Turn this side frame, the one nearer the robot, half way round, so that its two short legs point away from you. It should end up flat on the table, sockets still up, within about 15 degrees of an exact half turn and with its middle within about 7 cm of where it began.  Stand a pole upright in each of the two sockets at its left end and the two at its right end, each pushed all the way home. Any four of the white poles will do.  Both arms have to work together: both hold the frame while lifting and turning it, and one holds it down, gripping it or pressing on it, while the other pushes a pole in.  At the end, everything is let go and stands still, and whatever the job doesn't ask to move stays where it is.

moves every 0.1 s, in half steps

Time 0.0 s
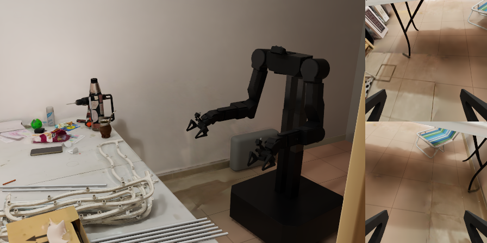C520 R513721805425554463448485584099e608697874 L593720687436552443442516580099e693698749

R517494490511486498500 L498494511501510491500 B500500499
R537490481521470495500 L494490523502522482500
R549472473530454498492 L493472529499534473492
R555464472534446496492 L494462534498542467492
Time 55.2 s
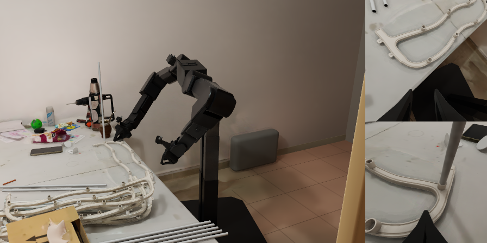C520 R396720776441545433424498565000e452642853 L478695651444574538525471592029e526597595

R512512502 L589508363484482471500
R512512502 L586512358483480469500e502412523
R512512502 L583514351479478466500e492428521
R512512502 L577514354479480466500
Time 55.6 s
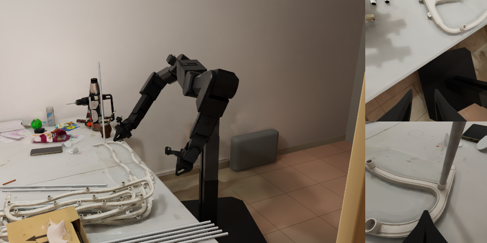C520 R396720776441545433424498565000e452642853 L495698628458587527507474596029e528583598

R512512502 L561510350481478470500
R512512502 L565516349481478467496
R512512502 L566516345479478466500
R512512502 L562512346479480468500
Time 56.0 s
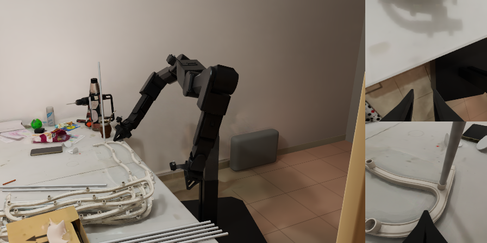C520 R396720776441545433424498565000e452642853 L507703603477596514488483598025e528580599

R512512502 L561512348479480468500
R512512502 L553512361482480473500
R512512502 L546516382486484475500
R512512502 L533514412489488482500
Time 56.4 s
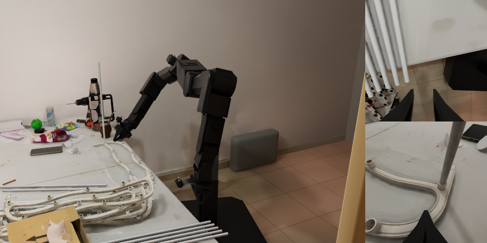C520 R396720776441545433424498565000e452642853 L517705579496600503474496596025e526583598

R512512502 L526508429492490487500
R512512502 L515502460495494493500
R512512502 L503500480
R512512502
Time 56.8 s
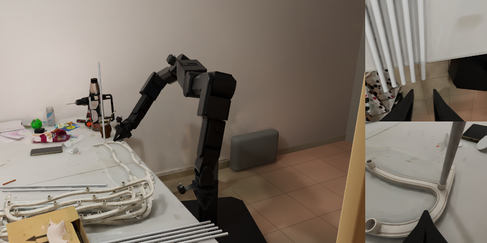C520 R396720776441545433424498565000e452642853 L520706573500600500470500596025e526586597

R512512502
R512512502
R512512502
R512512502
R512512502
R512512502
R512512502
R512512502
R512512502
R512512502
R512512502 L485516493
R512512502 L469534489
R512512502 L454552484
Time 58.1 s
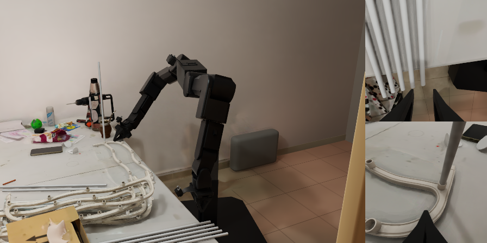C520 R396720776441545433424498565000e452642853 L517710573501600501471499596025e525589596

R512512502 L451554480
R512512502 L454544472
R512512502 L458536471
R512512502 L474526475
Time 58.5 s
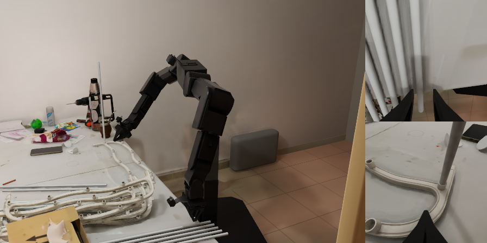C520 R396720776441545433424498565000e452642853 L510719571501600502470498595025e524599594

R512512502 L483520481
R512512502 L492516487
R512512502 L492514489
R512512502 L493516491
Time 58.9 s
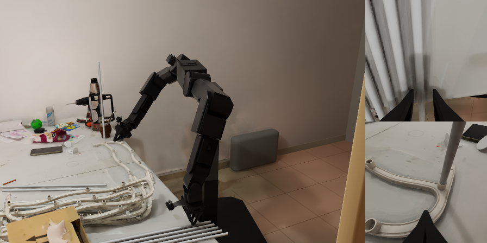C520 R396720776441545433424498565000e452642853 L509722570501600501470499595025e524602594

R512512502 L493518491
R512512502 L495518491
R512512502 L495518491
R512512502 L498512489
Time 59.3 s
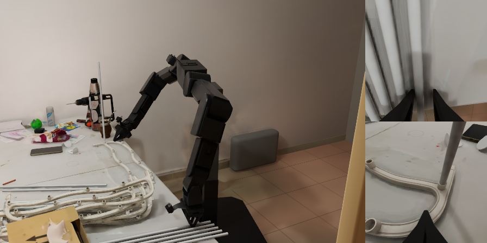C520 R396720776441545433424498565000e452642853 L509725570500600502470499595025e523605594

R512512502 L499506492
R512512502 L499504492
R512512502 L499504492
R512512502 L497504491
R512512502 L497504491
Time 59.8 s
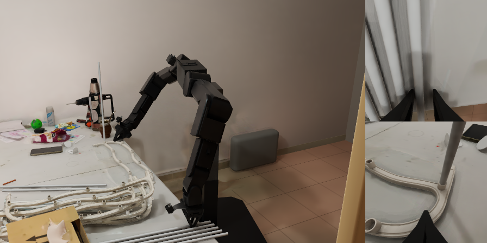C520 R396720776441545433424498565000e452642853 L509725570501600502470499595025e523605594

R512512502 L497504491
R512512502 L497502491
R512512502 L497502491
R512512502 L497502491
R512512502 L497502491
R512512502 L497502491
R512512502 L497502491
R512512502 L497502491498498502475
R512512502 L497502491498498502475
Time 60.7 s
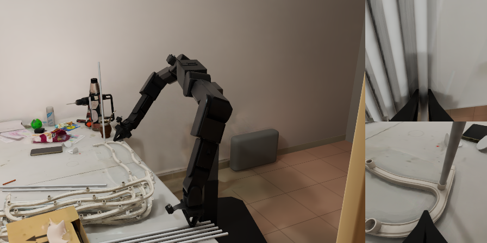C520 R396720776441545433424498565000e452642853 L509725568500600500470500595011e523606594

R512512502 L496502501500500500489
R512512502 L498502502500500500492
R512512502 L497502504502500500492
R512512502 L497502504502500500492
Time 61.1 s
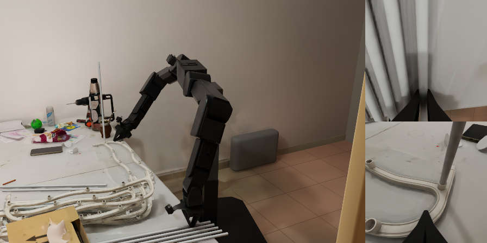C520 R396720776441545433424498565000e452642853 L508725568500600500470500595009e523605594

R512512502 L511476508499500504492
R512512502 L524450514499500508492
R512512502 L539426523495500517492
R512512502 L553412513490500525492
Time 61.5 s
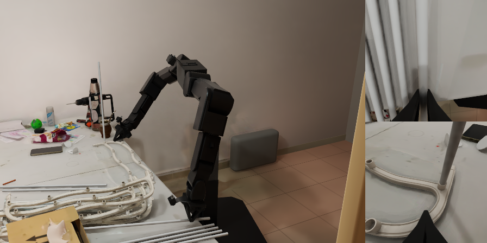C520 R396720776441545433424498565000e452642853 L509718570485599496470499595009e524598594

R512512502 L559418514489500533492
R512512502 L550432518487500542492
R512512502 L543444533487500542492
R512512502 L536446542487500540492
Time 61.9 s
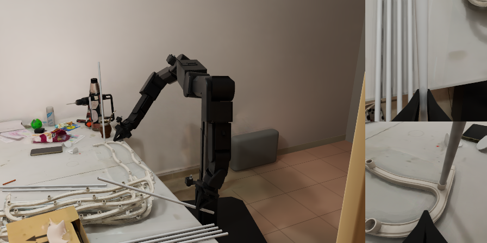C520 R396720776441545433424498565000e452642853 L514706573451586485470500596009e525589596

R512512502 L505448584495512534492
R512512502 L479450618500522526492
R512512502 L451452640503522529492
R512512502 L442460643504522527492
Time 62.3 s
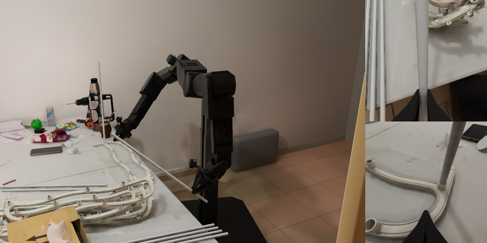C520 R396720776441545433424498565000e452642853 L508698593432573491486500599009e525587597

R512512502 L440464646506522525492
R512512502 L440462644506522527492
R512512502 L437464648506522527492
R512512502 L438472654508522526492
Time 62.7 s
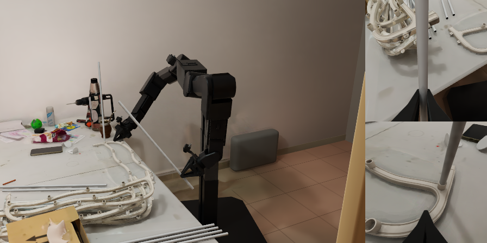C520 R396720776441545433424498565000e452642853 L496692617419559502504502600009e525590596

R512512502 L434474657510522528492
R512512502 L433476651510522528492
R512512502 L431480647516524527492
R512512502 L430480643518524525492
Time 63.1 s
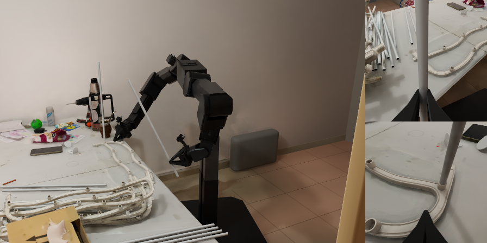C520 R396720776441545433424498565000e452642853 L483690645411542520522501598009e523608594

R512512502 L425480634516522527492
R512512502 L421480633518522529492
R512512502 L424484631518524529492
R512512502 L424486627514524529492
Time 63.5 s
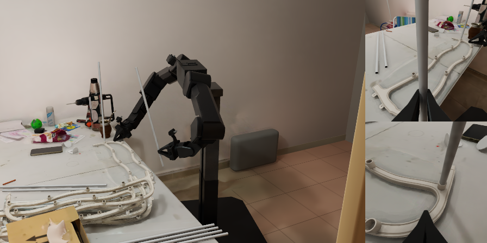C520 R396720776441545433424498565000e452642853 L469688672410521539539498592009e516631596

R512512502 L423488621512522528492e470616534
R512512502 L422494617512522528492e467612543
R512512502 L427502612507522517492
R512512502 L429508612501524506492
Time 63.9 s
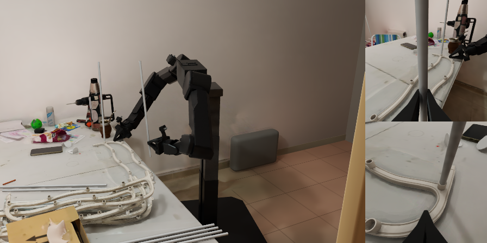C520 R396720776441545433424498565000e452642853 L454688697416506554555499584009e507653605

R512512502 L421492613503524507492
R512512502 L424494617503524505492
R512512502 L424498615501522504492e420558568
R512512502 L420498615501522504492e421550572
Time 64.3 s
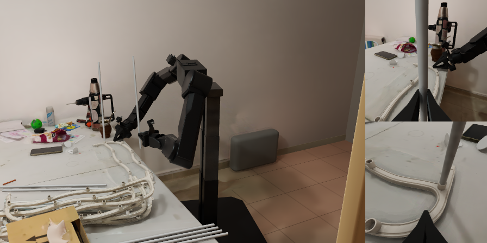C520 R396720776441545433424498565000e452642853 L440686723428503569569499572009e489665618

R512512502 L419500610501522504492
R512512502 L415500610501522504492
R512512502 L413502609499520504492
R512512502 L415506610499520504492
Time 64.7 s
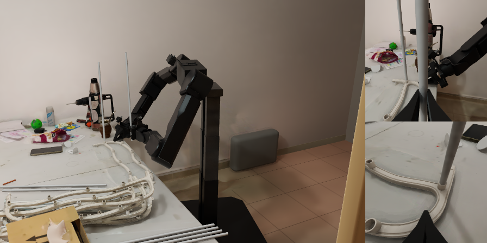C520 R396720776441545433424498565000e452642853 L426686748442500581581498558009e470670635

R512512502 L420508602499520504492e429506588
R512512502 L420510590498516502492e438502583
R512512502 L431518562498510500492
R512512502 L446522546498510502492
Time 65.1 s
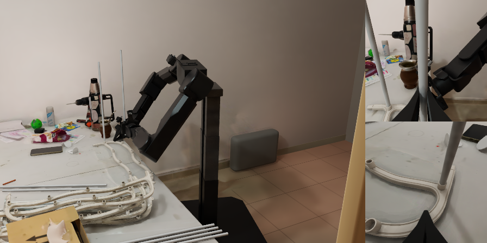C520 R396720776441545433424498565000e452642853 L415686767455497589589500545009e458670651

R512512502 L460534522
R512512502 L472546512
R512512502 L490552500
R512512502 L499554496
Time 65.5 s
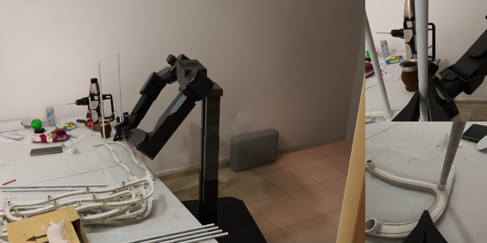C520 R396720776441545433424498565000e452642853 L409691770455497589589501545009e454670657

R512512502 L503540492
R512512502 L507528495
R512510502 L509512497
R512512502 L507510497
